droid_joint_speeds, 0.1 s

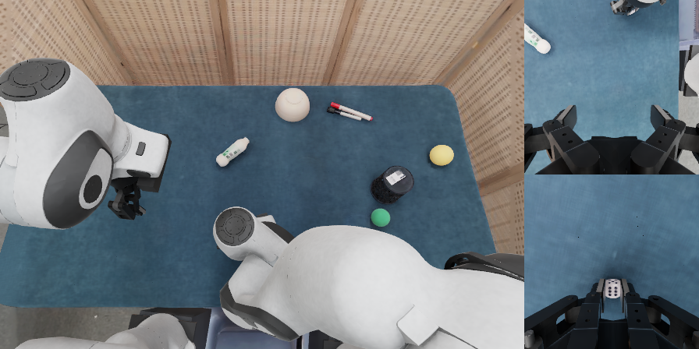R joints 29 13 19 -153 -15 165 82, 258 68 26, -1 1 -100, -91 -42 0, 17. L joints 0 -40 1 -154 1 112 45, 322 261 296, -4 0 -100, -100 -1 4, 85. Camera 167 7 873, 35 4 -94, 12 -99 0

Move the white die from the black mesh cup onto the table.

[0.00, 0.00, 0.00, 0.00, 0.00, 0.00, 0.00, 1.00, 0.00, 0.00, 0.00, 0.00, 0.00, 0.00, 0.00, 0.00]
